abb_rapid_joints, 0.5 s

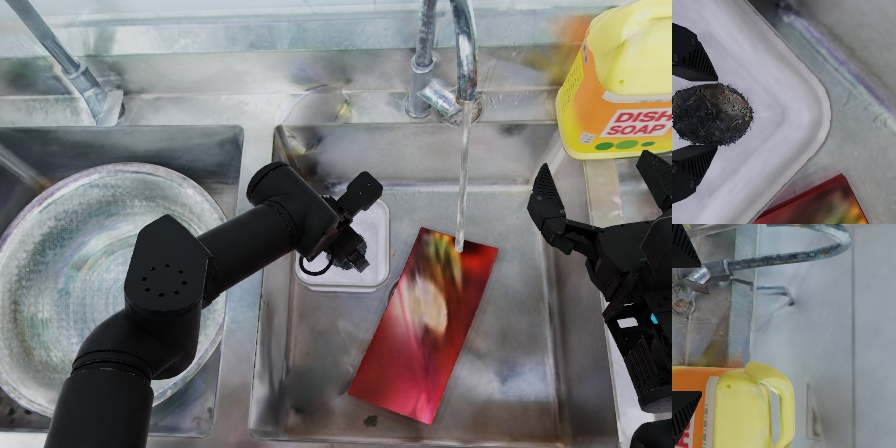R joints 6 -7 -11 -160 -18 73 2, 482 -229 249, 96 14 -25, 14 -99 -1, 108. L joints -69 11 -107 -47 80 49 1, 514 86 -196, 17 -3 -98, -71 -70 -10, 61. Camera 153 -1 868, 36 9 -93, 4 -100 -9
T_ROB_R: MoveAbsJ [5.7,-6.6,-11.0,-159.9,-17.8,73.1,2.1], vmax, fine, tool0;
T_ROB_R: g_MoveTo 107.8;
T_ROB_L: MoveAbsJ [-69.3,10.8,-106.6,-47.1,79.6,49.3,1.3], vmax, fine, tool0;
T_ROB_L: g_MoveTo 61.4;

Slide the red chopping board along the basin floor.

T_ROB_L: MoveAbsJ [-78.2,20.6,-106.3,-69.9,81.3,56.7,6.7], vmax, fine, tool0;
T_ROB_L: g_MoveTo 62.1;
